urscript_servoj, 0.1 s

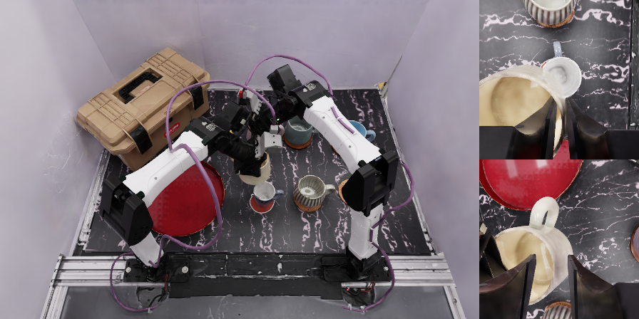R joints 31 113 116 -64 -40 -27, 328 4 227, -1 74 -67, 93 -24 -28, 35. L joints -40 96 88 -52 38 37, 238 -10 200, -8 -73 -68, -99 0 11, 8. Camera -172 28 947, 52 2 -86, 0 -100 -2
servoj([0.5407, 1.9744, 2.0280, -1.1235, -0.7046, -0.4755]) # right
rq_move(159) # right
servoj([-0.6932, 1.6677, 1.5424, -0.9086, 0.6588, 0.6428]) # left
rq_move(233) # left

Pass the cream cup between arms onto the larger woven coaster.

servoj([0.5537, 1.9154, 1.8533, -0.9435, -0.6595, -0.4319]) # right
rq_move(255) # left
